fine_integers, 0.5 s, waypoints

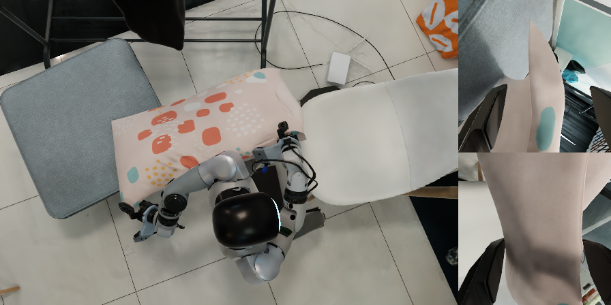R 189 217 727, 16 55 -82, -18 83 53, 71. L -357 118 584, -71 53 -45, -54 -1 84, 77. Camera -34 14 1878, 3 16 -99, 98 -21 0
18905,21708,72666,-1866,28036,8392,7132,-35656,11847,58374,14456,-19723,-14340,7731

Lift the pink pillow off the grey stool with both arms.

18893,21662,72668,-1945,28005,8399,3584,-35956,12024,58761,14407,-19437,-14619,7800
